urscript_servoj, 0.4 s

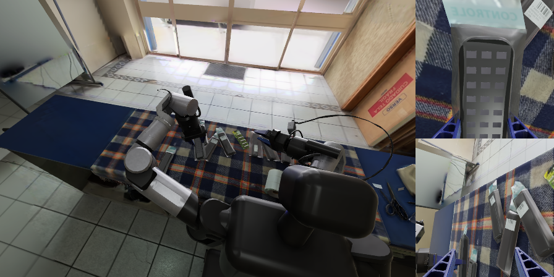R joints -60 -27 14 -127 -53 80 -4, 418 80 215, 57 75 -33, 11 -47 -87, 55. L joints -92 100 -65 -90 117 95 45, 359 359 129, 11 -17 -98, 42 -89 20, 41. Camera -103 195 800, 60 15 -79, 24 -97 0
servoj([-1.0497, -0.4722, 0.2361, -2.2232, -0.9174, 1.3959, -0.0688]) # right
rq_move(118) # right
servoj([-1.5981, 1.7395, -1.1278, -1.5730, 2.0376, 1.6503, 0.7826]) # left
rq_move(153) # left

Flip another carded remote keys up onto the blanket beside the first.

servoj([-1.0483, -0.4737, 0.2386, -2.2250, -0.9197, 1.3961, -0.0649]) # right
rq_move(117) # right
servoj([-1.4704, 2.0514, -1.2309, -1.8206, 1.9946, 1.4777, 1.2277]) # left
rq_move(255) # left
